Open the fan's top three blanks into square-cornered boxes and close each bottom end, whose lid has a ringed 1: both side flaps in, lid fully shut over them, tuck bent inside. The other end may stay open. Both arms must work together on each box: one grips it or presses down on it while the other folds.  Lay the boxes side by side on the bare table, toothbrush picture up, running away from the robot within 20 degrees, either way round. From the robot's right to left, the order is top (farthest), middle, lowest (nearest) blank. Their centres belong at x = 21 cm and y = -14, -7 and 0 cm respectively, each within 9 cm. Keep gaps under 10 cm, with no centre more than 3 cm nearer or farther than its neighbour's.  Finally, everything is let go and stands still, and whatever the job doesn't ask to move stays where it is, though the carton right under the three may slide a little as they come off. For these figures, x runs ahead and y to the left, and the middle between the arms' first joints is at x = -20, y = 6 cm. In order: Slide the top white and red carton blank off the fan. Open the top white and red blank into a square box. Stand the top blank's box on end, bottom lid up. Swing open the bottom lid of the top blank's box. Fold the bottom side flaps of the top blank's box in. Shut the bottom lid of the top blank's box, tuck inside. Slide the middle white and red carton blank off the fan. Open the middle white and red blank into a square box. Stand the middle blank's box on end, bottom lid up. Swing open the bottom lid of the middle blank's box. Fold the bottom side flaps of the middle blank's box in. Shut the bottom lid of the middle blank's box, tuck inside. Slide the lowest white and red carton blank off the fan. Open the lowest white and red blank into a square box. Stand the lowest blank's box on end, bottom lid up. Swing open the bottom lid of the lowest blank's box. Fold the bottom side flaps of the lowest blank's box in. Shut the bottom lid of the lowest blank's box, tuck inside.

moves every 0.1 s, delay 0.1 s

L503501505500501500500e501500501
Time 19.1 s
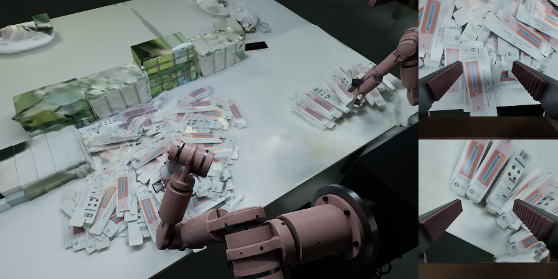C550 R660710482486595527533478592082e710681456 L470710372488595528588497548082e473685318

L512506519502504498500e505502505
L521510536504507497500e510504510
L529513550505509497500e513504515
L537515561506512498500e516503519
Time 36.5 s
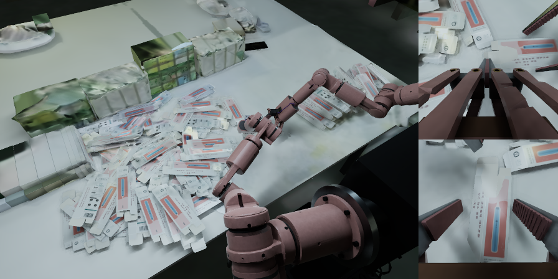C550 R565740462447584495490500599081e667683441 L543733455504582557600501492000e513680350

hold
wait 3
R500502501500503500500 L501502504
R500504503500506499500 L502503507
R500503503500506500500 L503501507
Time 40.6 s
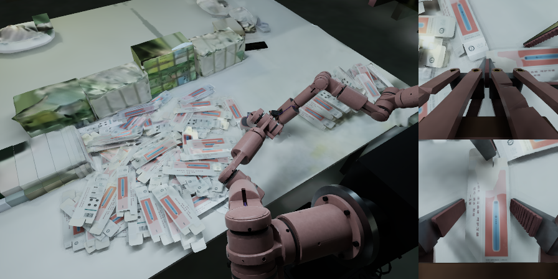C550 R567742463446584499499500600074e670686439 L546737464504582557600501492000e517672357

R500500500500500500490
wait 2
R500499500 L500502499
L500503498
R500499500 L500503498
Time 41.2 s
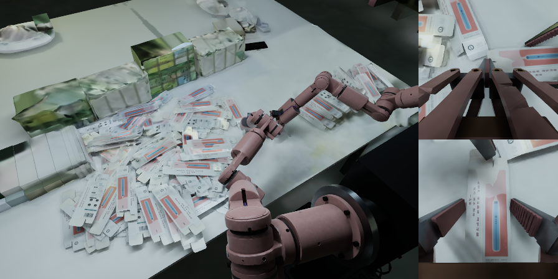C550 R567742463447585499499500600074e670686439 L546738464504582557600501492000e517673356

R500498500502500500490 L500503498
R500497500503500500490 L500503498
R500497500503500500490 L500503498
R500497500 L500503498
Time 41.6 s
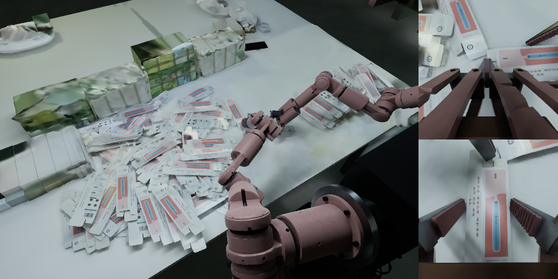C550 R567742463447585502499497600073e671687439 L547738463504581558600501492000e517674356

R500498500503500500490 L499502498
R501498500505500500490
R501497499505500500490
R500497499504500500490
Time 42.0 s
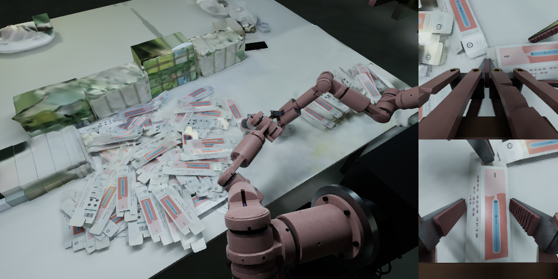C550 R568740463447584507498490599071e672688438 L547739463504581558600501492000e516674355

R500498500504500501490 Le496497502
R501498500504501501490 Le496496502
R501498499504501500490
R500498499504500500490
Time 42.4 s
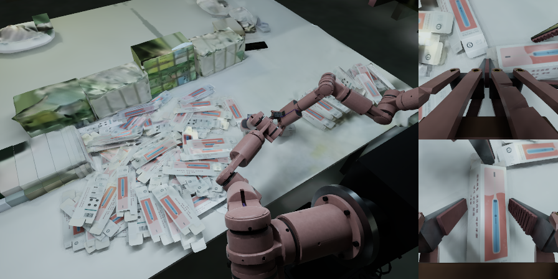C550 R568740463446583513498483599069e673689437 L547739463504581558600501492000e516674356

R501498499504500500490
R501498499503501500490
R500498499501501500504
hold
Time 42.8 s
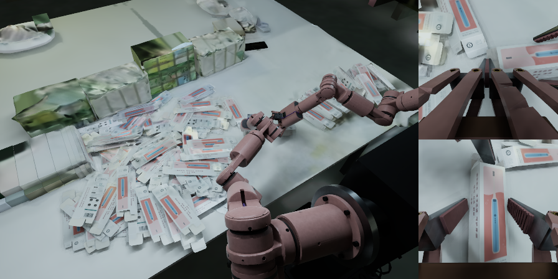C550 R568739462447583517498479598066e673689437 L547739463504581558600501492000e516674356

hold
hold
R501500497494501500509
R501500493488500500500
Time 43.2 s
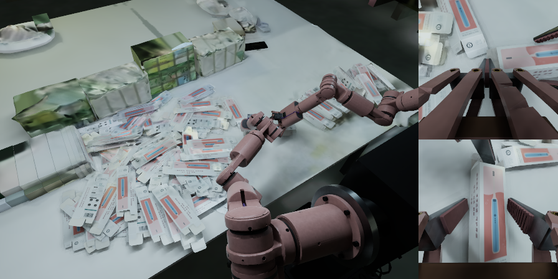C550 R568739462447583514499482598066e673689437 L547739463504581558600501492000e516674356

R501502496486500500490 L500494500
R501503499486500500490 L500488500
R501500500493500500487 L501486499
R501498500499500500492 L501488496
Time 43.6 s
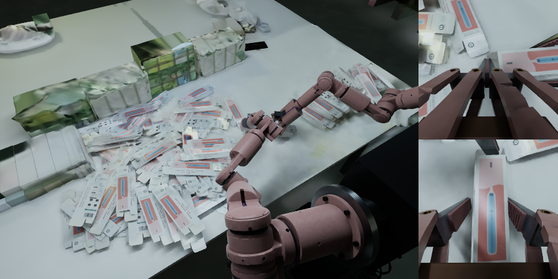C550 R569740460447585499500501600055e672687439 L546736462504582557600501492000e515674356

R501498499500499500495 L500490496
R500499499500499500487 L500492495
R500499499500500500487 L500494494
R500499500500500500490 L501495494
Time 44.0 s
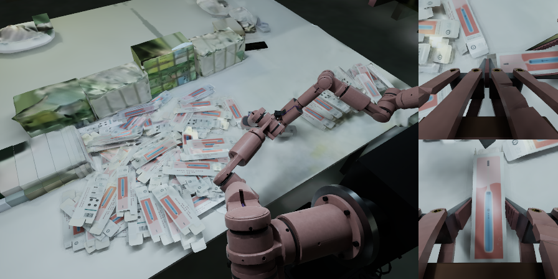C550 R569740460447585499499501600048e672687439 L546732460504582557600501492000e513674355

R500499500501499500490 L501495494
R500499499501500500490 L500496496
L500497497
L501497496
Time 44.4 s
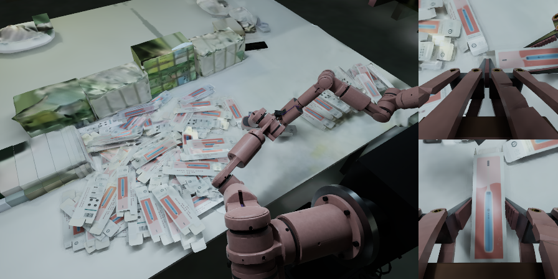C550 R569739460447585499500501600048e672687439 L546730458504582557600501492000e512675354

L501497496
L500497496
L501497497
L501497497
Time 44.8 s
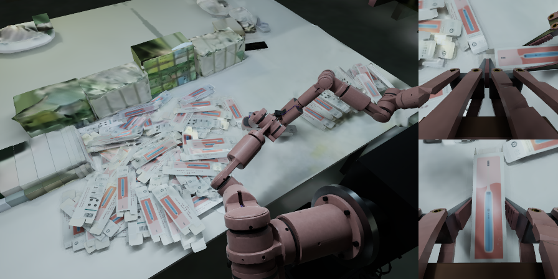C550 R569739460447585499499500600048e672687439 L546729456504582557600501492000e512676354

L500497497
L500498498
hold
L501499499
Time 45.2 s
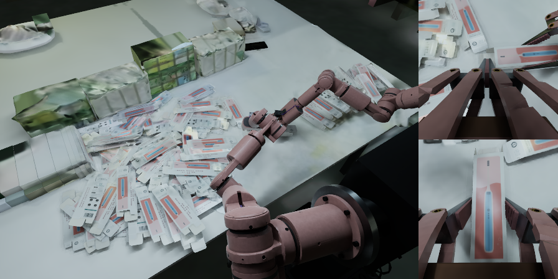C550 R569739460447585499499500600048e672687439 L546728455504582557600501492000e511677353

L501498498
L500498498
L500499498
L501498498
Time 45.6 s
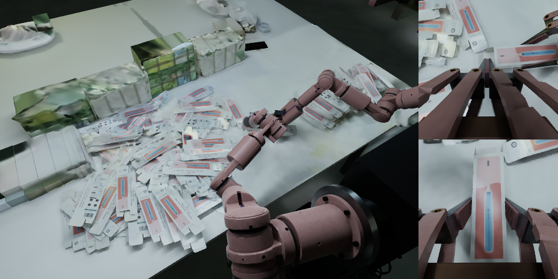C550 R569739460447585499499500600048e672687439 L546728454504582557600501492000e511677353

L501498499
L500498499
L500498498
L501499498
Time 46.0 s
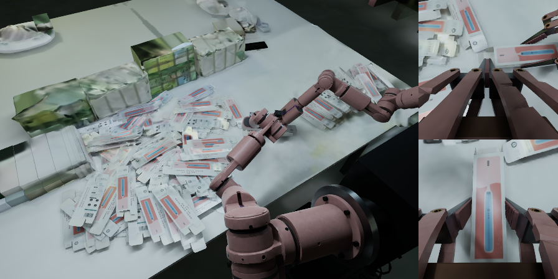C550 R569739460447585499499500600048e672687439 L546727453504582557600501492000e511677353

L501499498
L501498498
hold
hold
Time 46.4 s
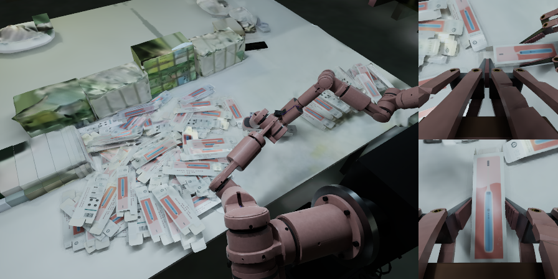C550 R569739460447585499499500600048e671687439 L547726453504582557600501492000e510678353

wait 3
R499495501 L499497497500498499514
R499489501 L498495494499497498505
R498486502 L498495493499497498500
R497486502 L498494493500497498500
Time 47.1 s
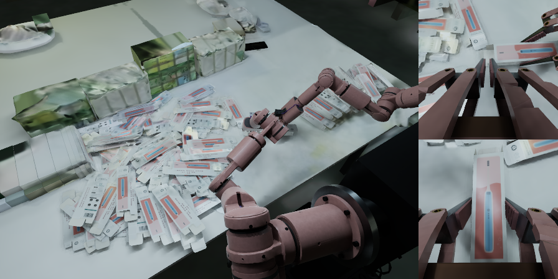C550 R569736460447585499499500600048e671686440 L546725450504582557600499495002e510678352

R497486502 L498494493500497498500
R498486502 L498495492500497498505
R498488502 L498495493500498499505
R496488503 L498495494499497499508
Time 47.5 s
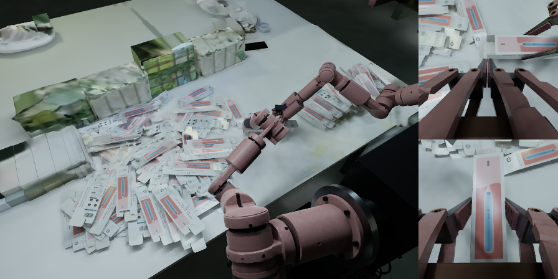C550 R568730460447585499499500600048e668683442 L545722447503582557600497499001e510679351

R494488504 L499493494499497498508
R494488504 L499493494500497498506
R494488504 L499493494500497498500
R494488505 L499493494500497498500
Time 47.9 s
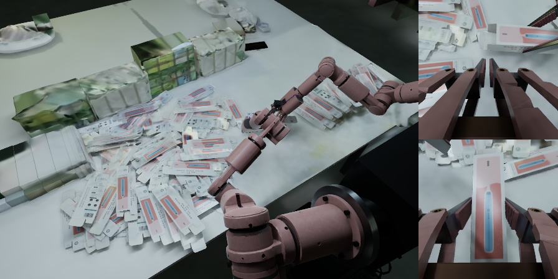C550 R566725463447585499499500600048e666680444 L544719444502583556600494505007e510680350

R494487504 L499493494500497498500
R494488504501500499490 L500494494499498498500
R495489503 L500494495499497498508
R495487502 L500492496500497499508
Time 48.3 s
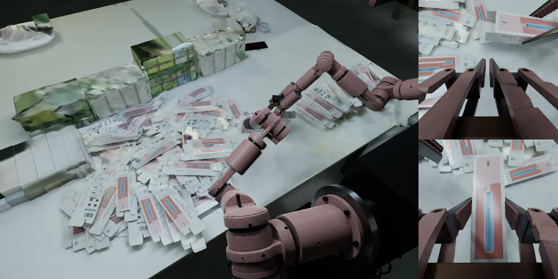C550 R564720464448585500499499600048e662676445 L544717442502583555599491509010e510680350

R496487503 L501491496500497499505
R496487503 L501491495500497498500
R496486503 L501491495500497498500
R496486503 L501492495499497498500
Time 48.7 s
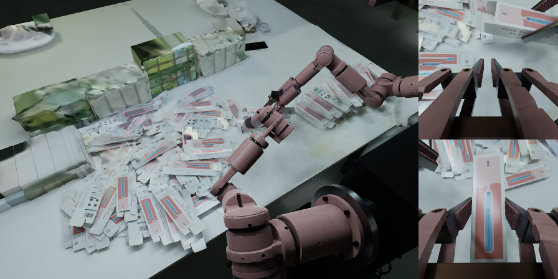C550 R562714465448586500499499600048e659672446 L544713439501583555598489514014e511680351

R496489502 L501493496
R498494501496509500490 L501490497500497498507
R500498500491517500490 L502488496500496497507
R499500500489517500490 L503487496500496497505
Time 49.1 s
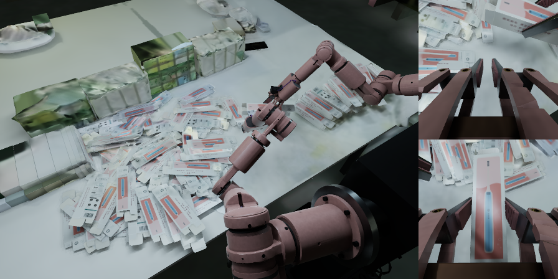C550 R561711466448586501513506599048e657671446 L544709437502584554597486519019e513679352

R499500500489517500490 L503487496500496498500
R500500499491515500490 L503488497499496498500
R500500499491515500490 L503488498499496497508
R499500500490517500490 L504487499500496497508
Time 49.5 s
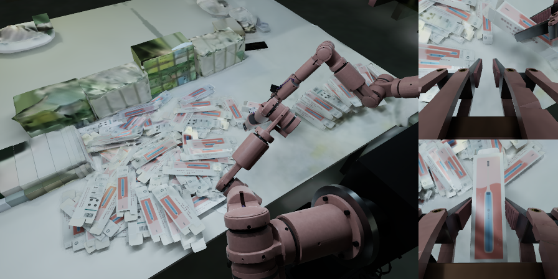C550 R561711466449586501537521590048e655672443 L545704436501584554595483526022e516677354

R499500500489517501490 L504487499500496498505
R500500499489517501490 L504486499500496498500
R500500499491515500490 L504487499500496498500
R499500499491515500490 L505488500499496498508e499489508
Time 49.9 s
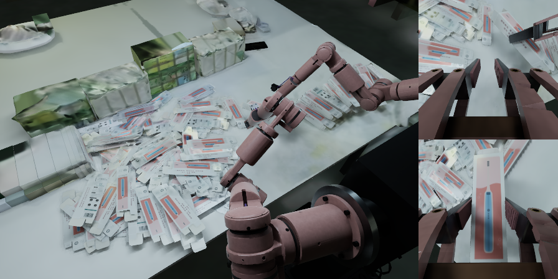C550 R561711466448586501559535573048e653673440 L547698435501585553593479532027e519673356

R500500500489517500490 L506487501499496497508e498487509
R500500500489517500490 L504486502500496498505
R499499500490517500490 L505487501500496498500
R499499499491515500490 L505488501500497498500
